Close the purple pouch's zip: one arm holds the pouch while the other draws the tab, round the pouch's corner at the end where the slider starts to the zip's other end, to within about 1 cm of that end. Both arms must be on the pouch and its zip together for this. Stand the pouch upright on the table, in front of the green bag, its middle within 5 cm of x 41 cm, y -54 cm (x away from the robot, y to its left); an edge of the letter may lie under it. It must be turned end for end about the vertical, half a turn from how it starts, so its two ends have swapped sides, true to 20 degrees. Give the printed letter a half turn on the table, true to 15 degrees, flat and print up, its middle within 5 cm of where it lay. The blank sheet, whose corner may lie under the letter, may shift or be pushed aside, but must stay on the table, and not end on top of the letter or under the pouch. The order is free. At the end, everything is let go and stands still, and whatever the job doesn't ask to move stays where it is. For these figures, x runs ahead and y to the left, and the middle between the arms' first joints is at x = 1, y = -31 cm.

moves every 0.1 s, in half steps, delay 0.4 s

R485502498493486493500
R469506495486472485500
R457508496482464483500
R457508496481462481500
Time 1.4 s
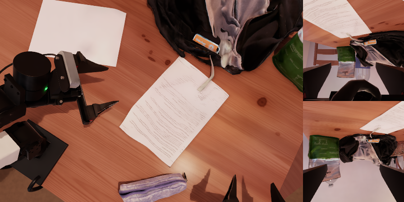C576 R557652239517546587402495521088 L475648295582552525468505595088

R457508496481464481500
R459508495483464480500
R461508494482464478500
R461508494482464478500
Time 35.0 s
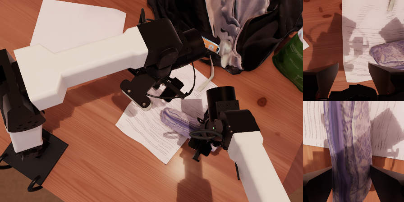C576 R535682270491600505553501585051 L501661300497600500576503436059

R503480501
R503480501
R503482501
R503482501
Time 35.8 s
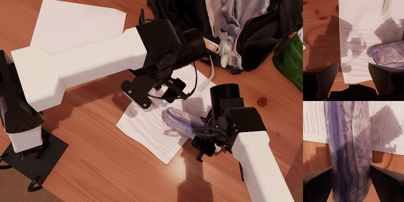C576 R536677270493600503554501584051 L502660299500600500576500435059

R499496503
R499496503
R499496503
hold
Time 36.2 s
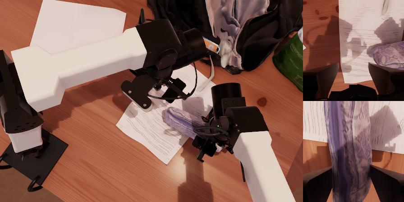C576 R537676270493600503554501584051 L502660299500600500576500435059

hold
hold
hold
hold
hold
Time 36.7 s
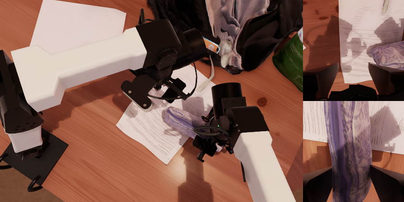C576 R537676270493600503553501585051 L502660299500600500576500435059

hold
hold
hold
hold
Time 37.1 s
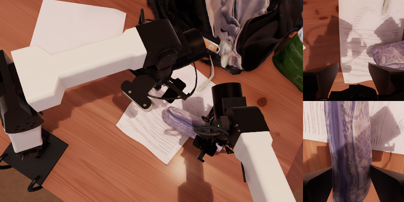C576 R537676270493600504553501585051 L503660299500600500576500435059

hold
hold
hold
hold
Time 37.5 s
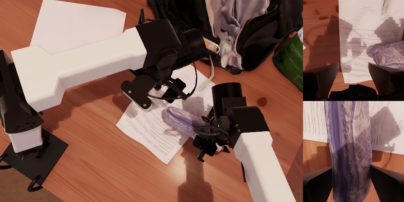C576 R537676270493600504553501585051 L503660299500600500576500435059

hold
hold
hold
R530500503501488502490
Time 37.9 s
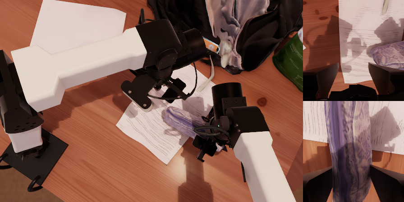C576 R537676270493600504553501585051 L503660299500600500576500435059

R559502508501478502490
R568502508500474500490
R564504505498470501490
R566504504498466501490
R564506505498470501490
R564506505498468501490
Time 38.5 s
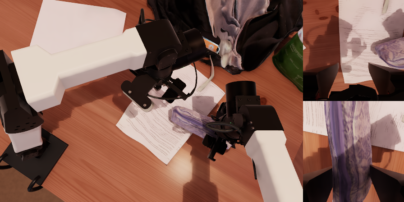C576 R544676272492600504547500588051 L503660299500600500576500435059

R567504506498466501490
R563504504498470501490
R563506504498468501490 L514520492
R567506506498466501490 L529540482
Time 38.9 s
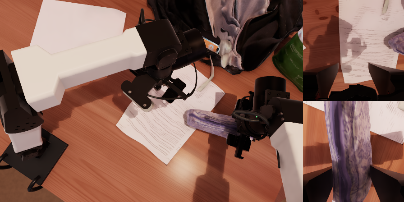C576 R557676273490599503531500595051 L503660299500600500576500435059

R562506506498470501490 L535548481
R563506504498470501490 L533548482
R566506504498468501490 L532548483
R563506504498470501490 L530546484
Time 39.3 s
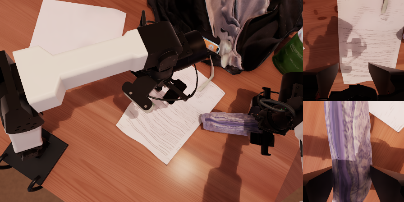C576 R570676275489599501513500599051 L504662298500600500576500435059

R555510502497472499490 L524548490
R546512502497476499490 L516546492
R542512500497480499490 L515542493
R527510498497486499490 L510526496
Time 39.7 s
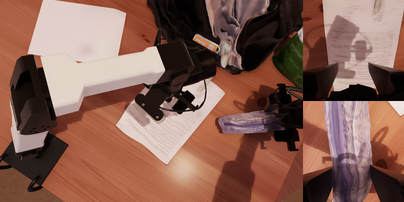C576 R583676277488599500495499600051 L510671294500600500576501434059

R511514495497492499490 L506524499
R501516497 L506524499
R502518499 L506526499
R503518501 L504522500
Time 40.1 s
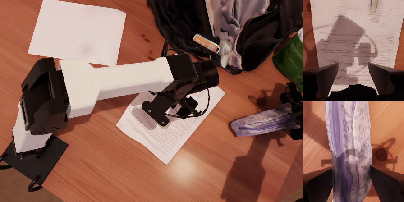C576 R591677278488599499482499598050 L513679292500600500576500435059

R502518499 L502520499
R502518499 L502518499
R502518499 L503518498
R503514501 L504516500
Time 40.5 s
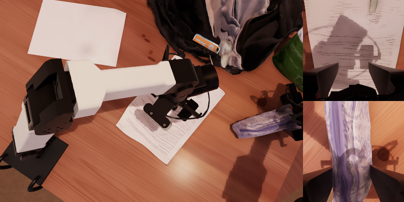C576 R592679278488599498480499598050 L514683292500600500576500435059

R503512501 L503512501
R502510499 L500506500
R502508499 L500504500
R502508499
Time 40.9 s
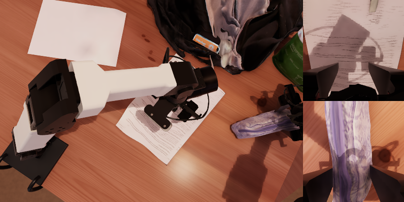C576 R592681278488599498480499598050 L514686292500600500576500435059

R502506499
R502506499
R500504500
hold
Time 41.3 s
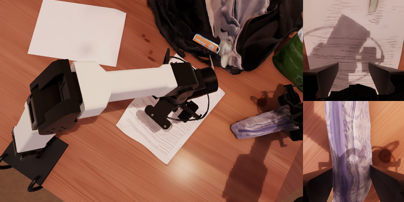C576 R592681278488599498480499598050 L514686292500600500576500435059

hold
hold
R500502500500500500538 L500516500
R500502500500500500538 L500532500
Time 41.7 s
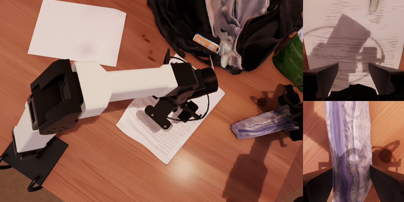C576 R592681278488599498480500598050 L514687292500600500576501435059

R500470500505500497531 L498534501
R500438500510500494511 L500522500
R500422500512500493500 L500512500
R498422489512500493500 L498510501
R495424477514500492500 L498508501
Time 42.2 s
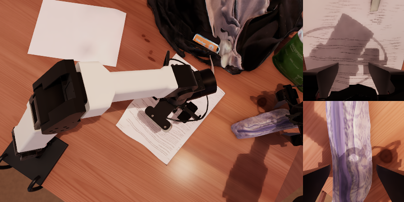C576 R592682278488599498480500598082 L514690292499600500576501435059

R495438477512500493500 L498506501
R496458463510500494500 L494506494498488501500
R494476452509500495500 L491506489498480501500
R495474454510500494500 L490506487498478501500
